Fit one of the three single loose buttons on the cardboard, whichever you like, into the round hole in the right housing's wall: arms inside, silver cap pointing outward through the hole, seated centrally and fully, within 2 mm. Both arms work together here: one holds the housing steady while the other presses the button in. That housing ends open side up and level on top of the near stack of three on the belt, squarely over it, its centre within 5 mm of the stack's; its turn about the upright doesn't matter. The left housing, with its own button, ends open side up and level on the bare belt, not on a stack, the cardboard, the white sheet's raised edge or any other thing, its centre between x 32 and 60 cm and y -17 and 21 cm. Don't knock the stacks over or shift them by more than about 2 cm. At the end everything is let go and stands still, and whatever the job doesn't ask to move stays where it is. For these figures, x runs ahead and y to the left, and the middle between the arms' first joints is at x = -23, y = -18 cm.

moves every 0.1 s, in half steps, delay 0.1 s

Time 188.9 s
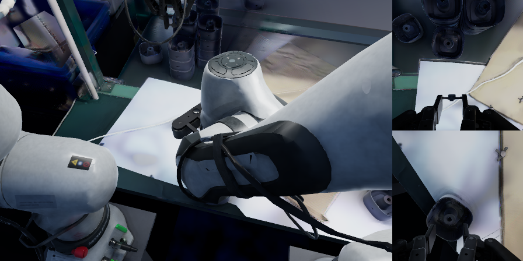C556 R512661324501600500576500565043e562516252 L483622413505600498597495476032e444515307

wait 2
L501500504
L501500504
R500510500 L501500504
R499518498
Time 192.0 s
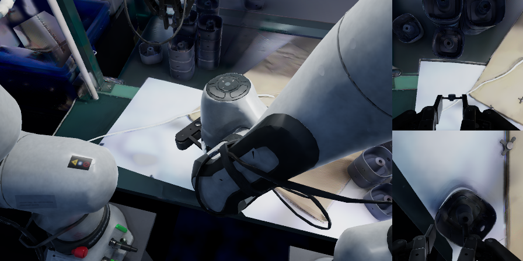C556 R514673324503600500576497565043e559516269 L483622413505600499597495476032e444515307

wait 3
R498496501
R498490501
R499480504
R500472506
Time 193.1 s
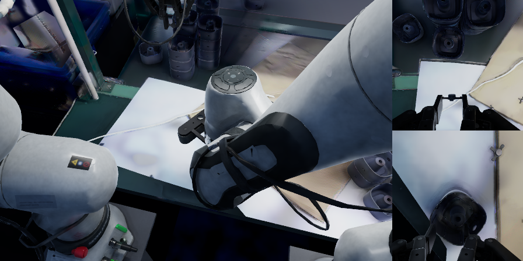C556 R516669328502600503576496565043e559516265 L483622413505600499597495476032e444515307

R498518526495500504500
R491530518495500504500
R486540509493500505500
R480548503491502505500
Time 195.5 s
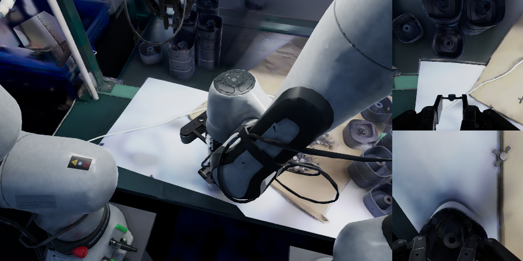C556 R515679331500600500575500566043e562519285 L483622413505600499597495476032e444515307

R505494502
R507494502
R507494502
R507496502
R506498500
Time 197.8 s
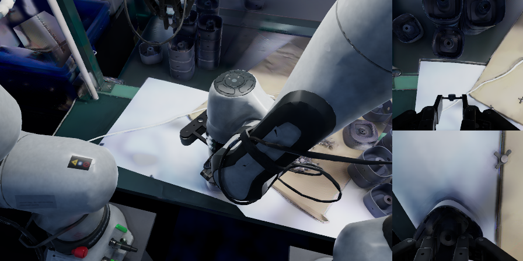C556 R515678332501600501566499575025e562518283 L483622413505600499597495476032e444515307

R490486508500410500490
R489488510499400498490
R489490510497394499490
R487492511497392499490
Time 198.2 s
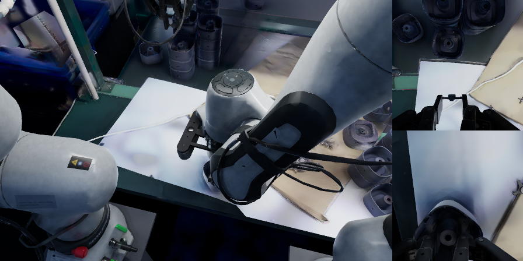C556 R514677332501600502517498599025e562518283 L483622413505600499597495476032e444515307

R485496512498390501490
R485498512498390501490
R485500512498390501490
R482502510497390499490
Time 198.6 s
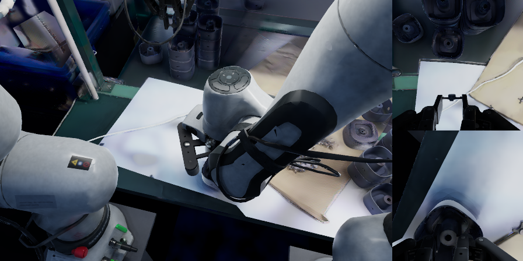C556 R513676333501600503468498595025e562518283 L483622414505600499597495476032e444515307

R480504509496390499490
R477510508494398502490
R474514505492404503490
R473518503491420503490
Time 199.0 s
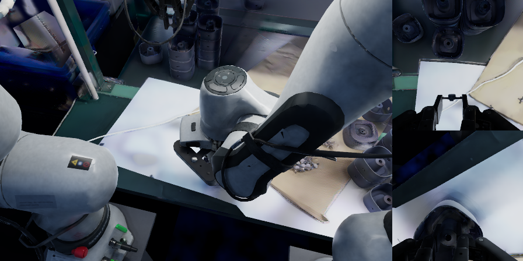C556 R513675334503600505424499565025e562518283 L483622414505600499597495476032e444515307

R471518502491432505490
R471518502489450506490
R473516501490462508490
R475512500492476507490
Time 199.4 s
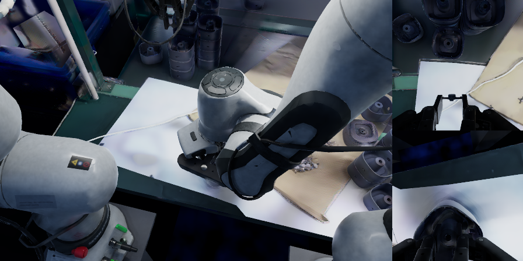C556 R512676334503600504409501541025e563519286 L483622414505600499597495476032e444515307

R477510500492486507490
R477510500494492506516
R477510502494494506516
R477510502494494506516
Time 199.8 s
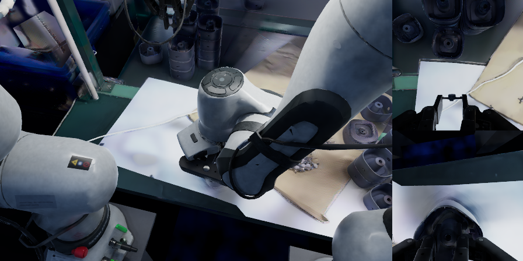C556 R512677334503600504407501537031e564519287 L483622414505600499597495476032e444515307

R477508502492496507510
R480498498492498507500
R486484496493498505500
R494452494494502502500
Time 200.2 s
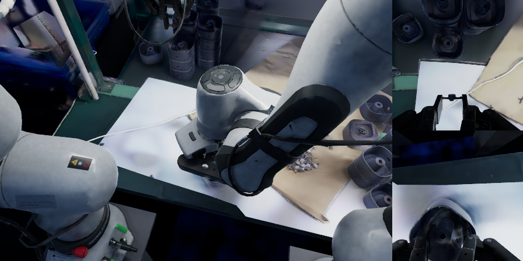C556 R510676335500600502406499535041e564519287 L483622414505600499597495476032e444515307

R499422496
R522424507501528497540e425476321
R548434522506552494540e428480330
R564454531494568502540
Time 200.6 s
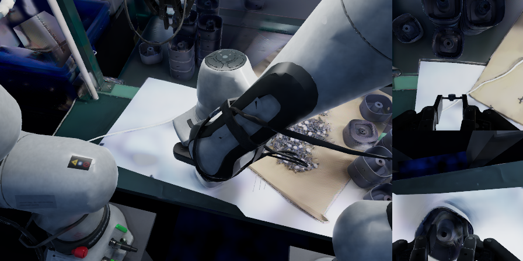C556 R507670334495600494411498545054e562517280 L483622414505600499597495476032e444515307

R569476533480574515536
R564496526460566537523
R555508523447558554511
R540512522439546568500
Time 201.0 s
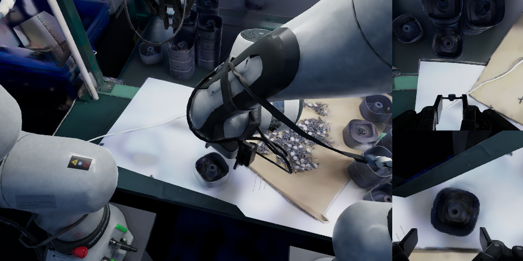C556 R518667338481597484431499573090e563517277 L483622414505600499597495476032e444515307

R522514526437538579500
R508516529440528582500
R500516532444524583500
R491514529454518573500
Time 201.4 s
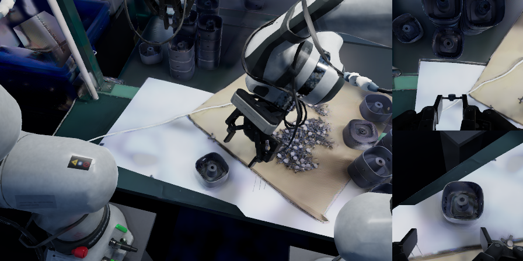C556 R525667340446575462443500582090e578522294 L483622414505600499597495476032e444515307

R490514525462514562500
R489510518473508543500
R491506511481502530500
R491500505489500517500e541540528
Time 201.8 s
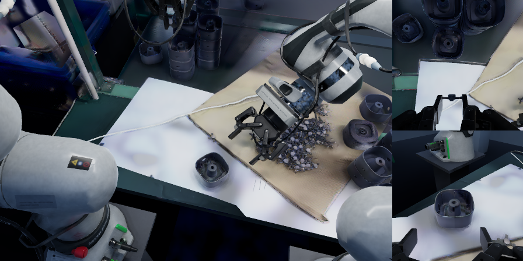C556 R525669343425549456449500586090e596534310 L483622414505600499597495476032e444515307

R494496500496498508500e520518510
R497492497
R496492495
R497492492
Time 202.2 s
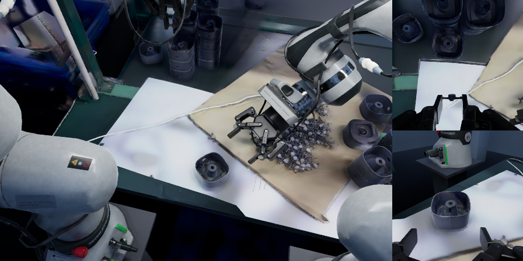C556 R525670344423546455449499586090e600538313 L483622414505600499597495476032e444515307

R497494492
R499494492
R502496493
R504498494
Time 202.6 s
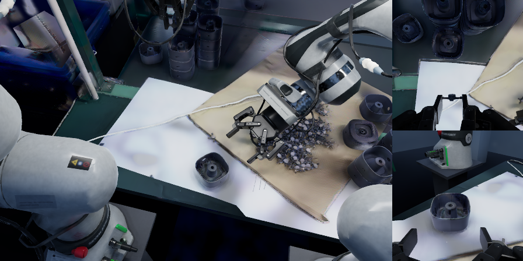C556 R524669344423545454448498585090e600538313 L483622414505600499597495476032e444515307

R504498494
R504498494
R502498495
R502498495
R501498497
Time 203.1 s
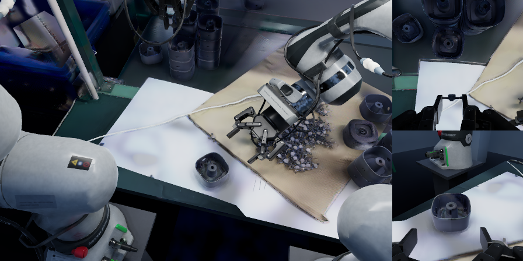C556 R524669344423545454448499586090e600538313 L483622414505600499597495476032e444515307

hold
hold
hold
hold
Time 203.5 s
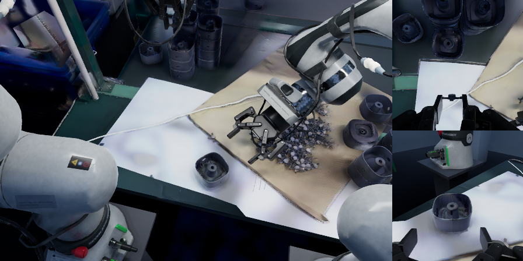C556 R524669343424546454448499586090e600537312 L483622414505600499597495476032e444515307

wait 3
R496506499
R493510498
R483520493501498497500
R472532493502498495500
R463542490504498492500e510524522
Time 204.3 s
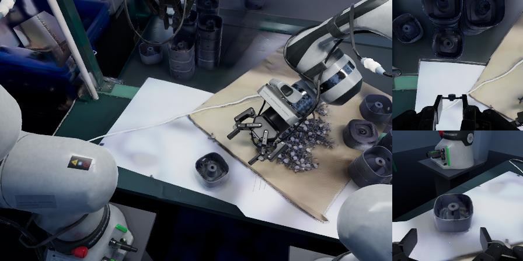C556 R524669342425547454448500585090e599537313 L483622414505600499597495476032e444515307

R456548488504498492500e513530525
R453544487
R456540488
R460536488
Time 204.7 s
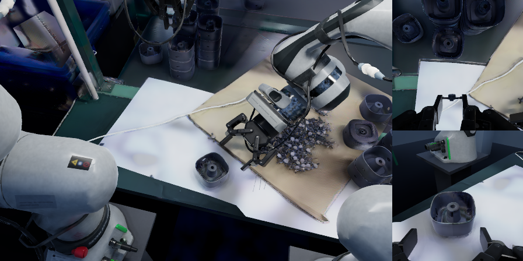C556 R519674339428551454446501584090e599538314 L483622414505600499597495476032e444515307

R463532490
R461526490e529538524
R459520491e531536521
R459516491
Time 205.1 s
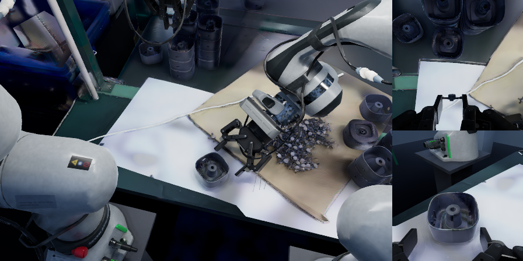C556 R515676337428552453446501584090e600540316 L483622414505600499597495476032e444515307

R463514490
R470512493
R475512496
R480510503e532530512
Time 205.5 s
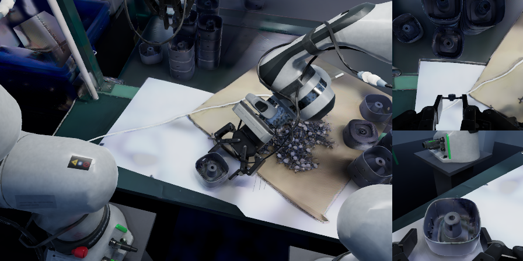C556 R511677335429552453445501584090e601542316 L483622414505600499597495476032e444515307

R483510506e531528510
R486508507
R487508506499504504500
R487510506
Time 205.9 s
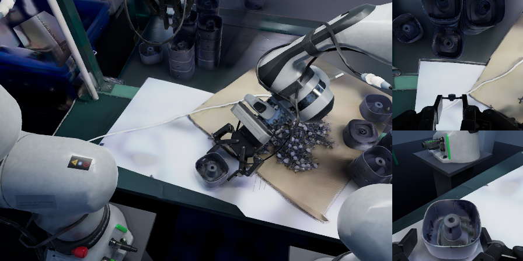C556 R511677335428552453446501584090e602543317 L483622414505600499597495476032e444515307

R487510506
R487508505
R489506504
R493502505
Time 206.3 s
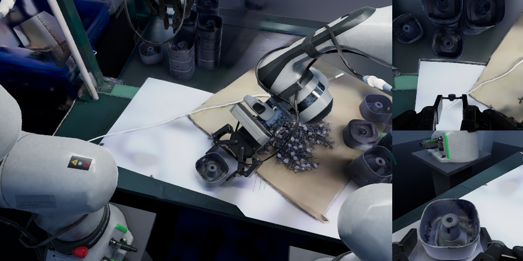C556 R510678334427551454447500585090e603544317 L483622414505600499597495476032e444515307

R498500507
R501498508
R502498506
hold
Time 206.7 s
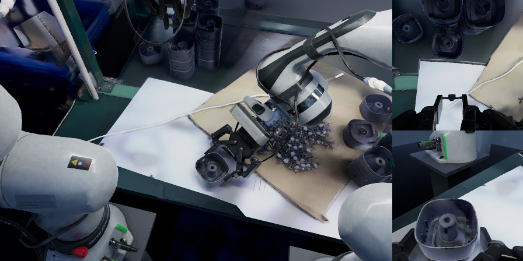C556 R509678335426550455447500585090e604546318 L483622414505600499597495476032e444515307

hold
R501498497
R501498497
R501498497
R501498497
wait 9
R504500499
hold
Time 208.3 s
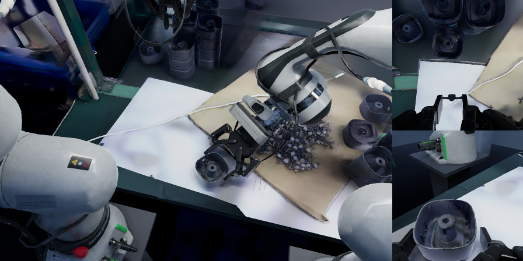C556 R509678335427550454447500585090e604545318 L483622414505600499597495476032e444515307

hold
hold
hold
hold
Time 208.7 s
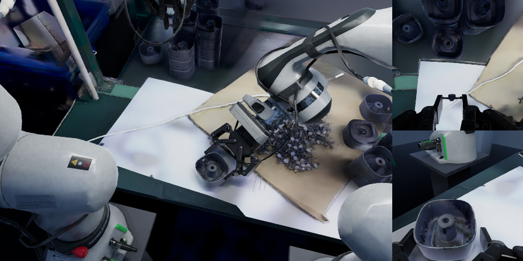C556 R509678336427551454447500585090e604545318 L483622414505600499597495476032e444515307

hold
R501502497500500500460
R501500497500500500460
R501500497500500500460
R499500498500500500460
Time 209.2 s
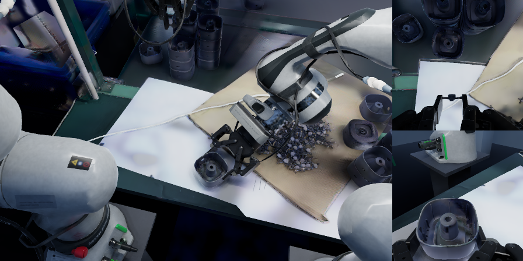C556 R509678335427551454447500585079e604545318 L483622414505600499597495476032e444515307

R499500498500500500460e516508499
R499500498500500500460e518508498
R499488498 L499500498496500501490
R500476500 L501500496492500501490
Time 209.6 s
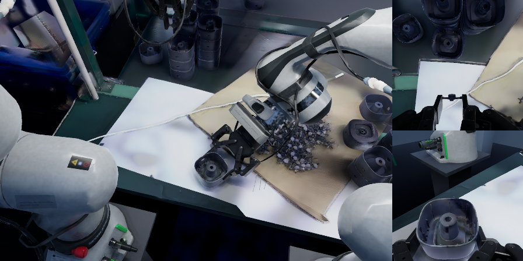C556 R509678335428551453446501584079e604544317 L483622413505600498597495476032e444515308

R497448503 L499502490484500503490
R496422506498504501490 L500502487477500506490
R489406512485508499490 L499504484465500508490
R483402519473514495490 L500504481457498511490
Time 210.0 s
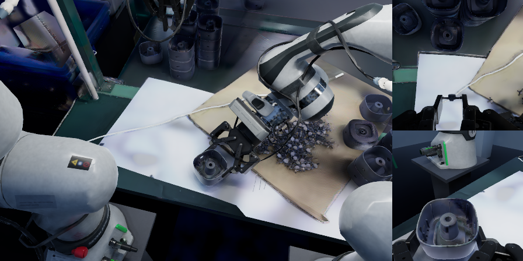C556 R508670335427549452447503584079e604542315 L483622409503599487597494476032e444516312

R472408529459524493490 L499506484453498512490
R459414540451530492490 L499508485452498515490
R449418549445534494490 L499508485450496515490
R445422555441534495490 L499508485451496517490
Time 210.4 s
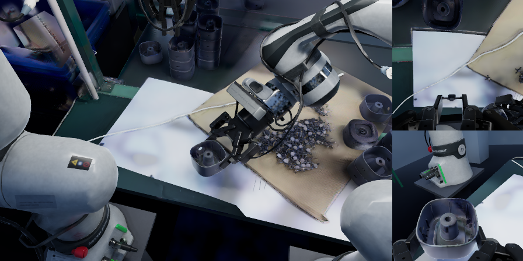C556 R506659336425543449457527586079e602537311 L482622404498592462597492477032e446520324

R442424558439536496490 L497506486452498519490
R442428558437536496490 L497506486452498519490
R443430560437536496490 L497506486452500519490
R445432561435536497490 L497506486452500521490
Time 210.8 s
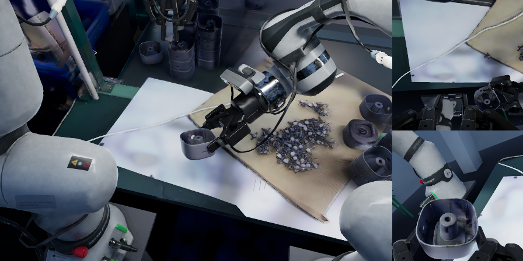C556 R499650341420532449473556578079e600537311 L481622399493578438597492479032e448528339

R445432561435536497490 L498506488452500521490
R446430563436538499490 L498504488452500521490
R446430563436538499490 L500504487452500521490
R446430563436538499490 L500504487452500521490
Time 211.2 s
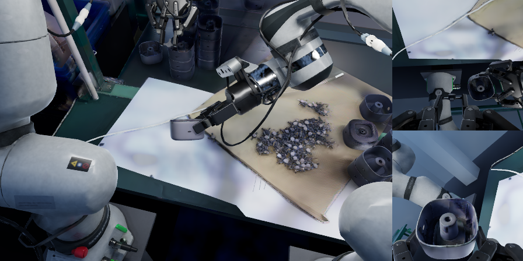C556 R493641346414522454489581558079e599537312 L480621394487558419598494480032e451539352

R446428565435536497490 L501504485453500518490
R447424567437536496490 L505504483453498518490
R452420580442534497490 L509504482455498518490
R456416592448532497490 L511504482457498517490
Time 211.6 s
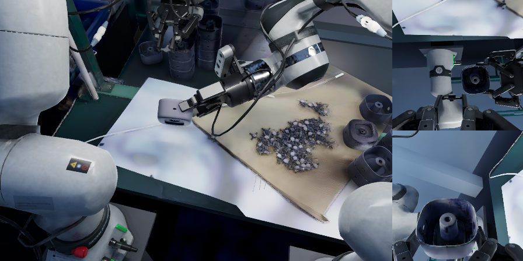C556 R486633352408512463501596529079e598536312 L479621390483533407598496480032e454552362

R470422602466524499490 L517504481465498514490
R478428607481516500490 L521504480470498512490
R487440596492510503490 L526504478484498510490
R488452582498508505490 L528502477493500509490
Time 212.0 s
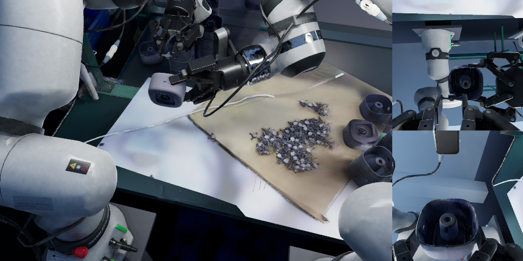C556 R482625363406510469506599515079e597536312 L481622386482514403598496482032e456561367

R493466558499508504490 L525498481501500508490
R495480542499506504490e496506508 L521494482503500508490
R499486532498506507490 L514494487503500508490
R502488529498506507490 L509494489504498505490
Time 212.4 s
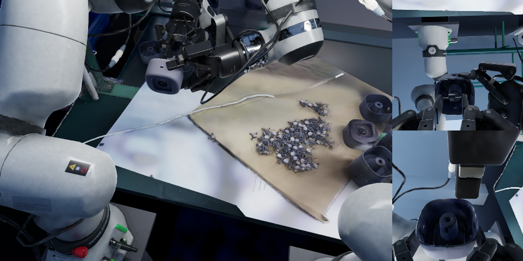C556 R481622366406510469506599515079e596536312 L484623385481513403598497481032e457563367

R502486531500506506490 L505494490504498505490
R501486534500506506490 L503494490504498505490
R500486530500506506490 L503494490504498505490
R497490522499506504490 L503494490504498505490
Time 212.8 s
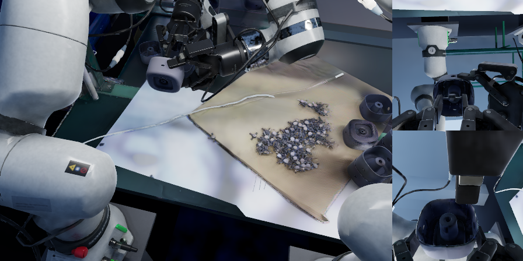C556 R482621369405509470505599515079e596536312 L484623385481513403598497481032e457563367

R496496512 L503494490504498505490
R497500503 L501496491
L501500491
L500502494
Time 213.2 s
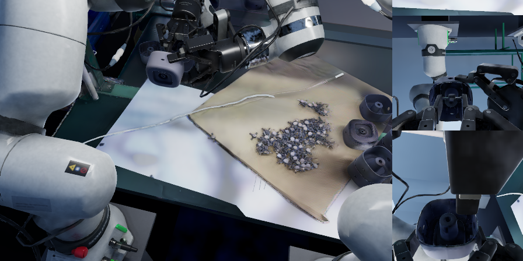C556 R482620370405508471504599514079e595536312 L485622384481514403598499481032e457561366

L499504496
hold
hold
hold
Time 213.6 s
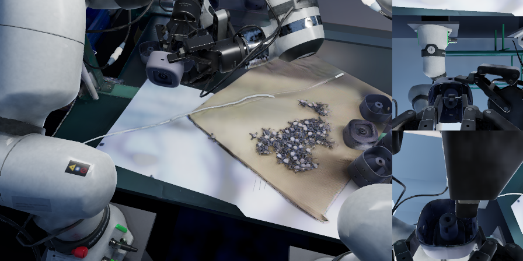C556 R481620370404508471504599514079e595536313 L484622383482514403598500481032e457560366

hold
hold
hold
hold
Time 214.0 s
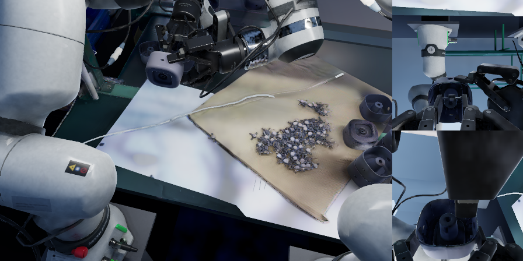C556 R481620370404508471504599514079e596536313 L484622383482514403598500482032e457560366

hold
L500500500
L499500496
L493500486
L490500476
L484500465
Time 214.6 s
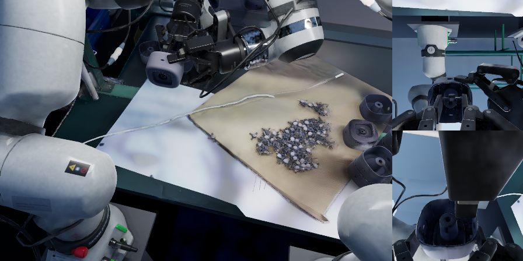C556 R481621370404508472504599514079e596536313 L484623382482514403598500482032e457559365

L479498459
L479496459
L478494461
L479494465
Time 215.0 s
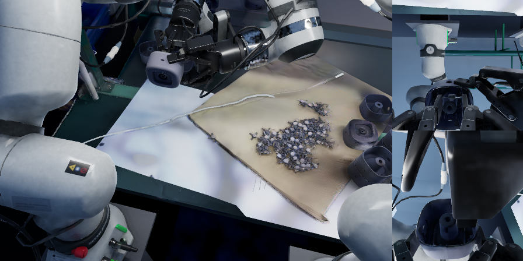C556 R481621370404508472504599514079e596536313 L483623378482514403598501482032e456555363

L480496467
L481498469
L483500468
L483502470
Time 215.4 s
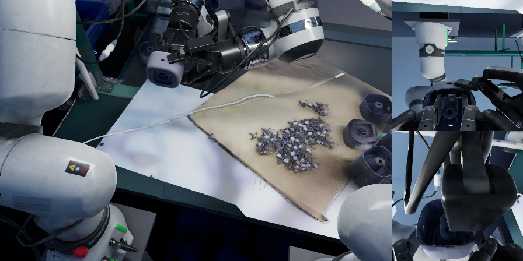C556 R482621370404508472504599514079e596536313 L482623375482514403598501482032e456552361

L482502472
L484504478
L484504484
L486504490
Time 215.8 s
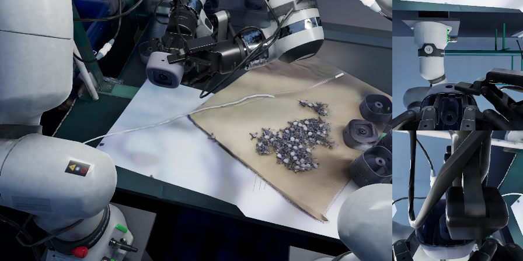C556 R481621370404508472504599514079e596536313 L482624372482513403598501482032e455550360

L487502494
L488502496
L490502495
L490500495
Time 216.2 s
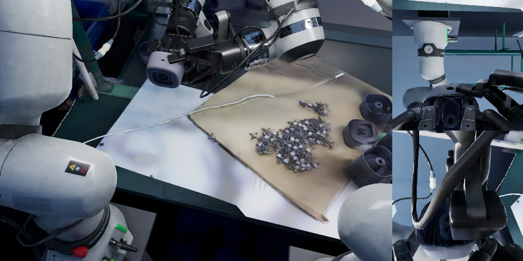C556 R482621370404508472504599514079e596536313 L481624371482513402598500482032e455549360

L490500497
L493500498
L493500498
L496500499
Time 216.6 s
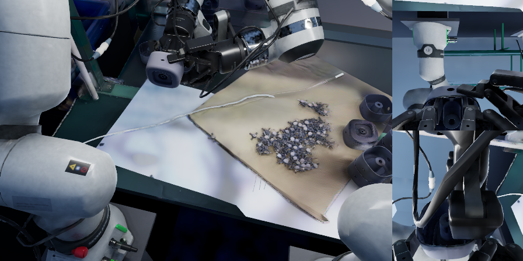C556 R481620370404508472504599514079e596536313 L480624371483514403598499482032e455548359

hold
hold
hold
hold
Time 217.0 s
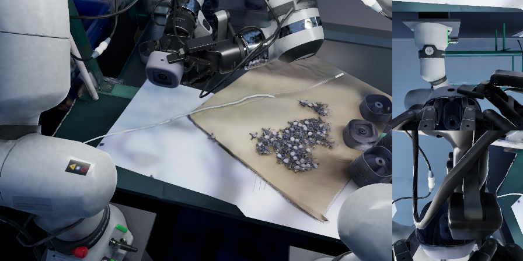C556 R481620370404508472504599514079e596536313 L480624371482514403598499481032e454548359

hold
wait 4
L500500500499500503514
L500500500499500503506
L500500500499500503506
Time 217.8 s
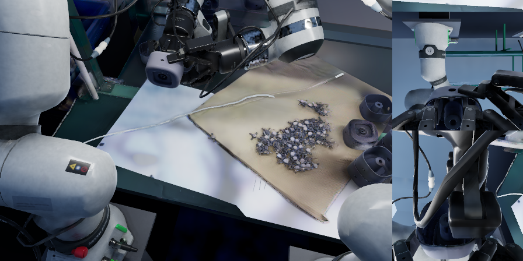C556 R481621370404508472504599514079e596536313 L480624371482514403598499481038e454548359

hold
hold
hold
hold
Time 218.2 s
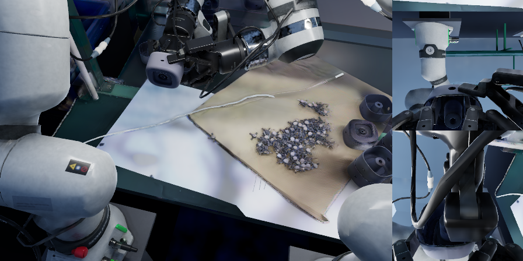C556 R481621370404508472504599514079e596536313 L480624371481514403598500481038e454548359

hold
hold
hold
hold
hold
